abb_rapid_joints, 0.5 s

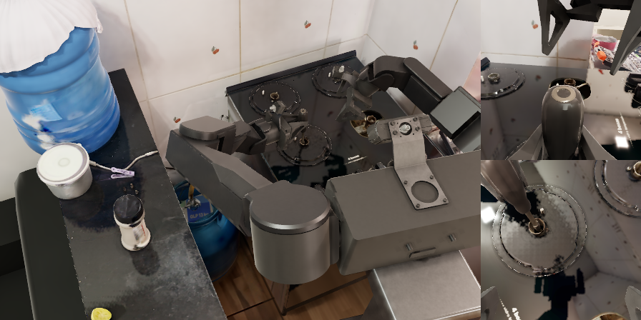R joints -49 26 41 -62 -49 52 61, 544 -137 141, 19 52 -83, 94 -34 1, 99. L joints 64 -18 -111 51 64 -27 38, 531 -18 119, 28 -96 -9, -96 -28 0, 25. Camera -345 353 1148, 60 -13 -79, -22 -97 -1
T_ROB_R: MoveAbsJ [-48.7,26.0,40.8,-61.7,-48.6,51.9,61.1], vmax, fine, tool0;
T_ROB_R: g_MoveTo 99.1;
T_ROB_L: MoveAbsJ [64.3,-18.2,-111.0,51.2,63.9,-27.3,38.0], vmax, fine, tool0;
T_ROB_L: g_MoveTo 25.4;

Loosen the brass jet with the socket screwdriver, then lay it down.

T_ROB_L: MoveAbsJ [63.5,-17.5,-111.2,49.6,63.5,-27.3,38.5], vmax, fine, tool0;
T_ROB_L: g_MoveTo 0.0;
